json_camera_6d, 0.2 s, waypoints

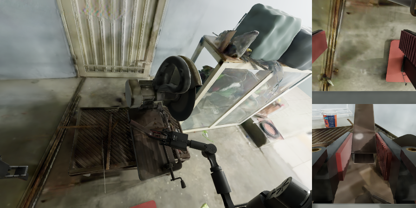R -27 184 800, -97 -21 14, 25 -76 60, 28. L -552 293 494, -26 62 74, 93 -6 37, 86. Camera 864, 25 -61 -75
{"right": {"position": [-0.027, 0.184, 0.800], "rotation": [0.019, -0.617, -0.787, 0.254, -0.758, 0.601], "gripper": 0.028}, "left": {"position": [-0.552, 0.293, 0.494], "rotation": [-0.276, -0.785, 0.555, 0.926, -0.063, 0.372], "gripper": 0.086}}

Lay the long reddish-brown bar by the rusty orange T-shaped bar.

{"right": {"position": [-0.042, 0.183, 0.798], "rotation": [0.010, -0.629, -0.778, 0.293, -0.742, 0.603], "gripper": 0.000}, "left": {"position": [-0.552, 0.293, 0.494], "rotation": [-0.276, -0.785, 0.555, 0.926, -0.063, 0.372], "gripper": 0.086}}
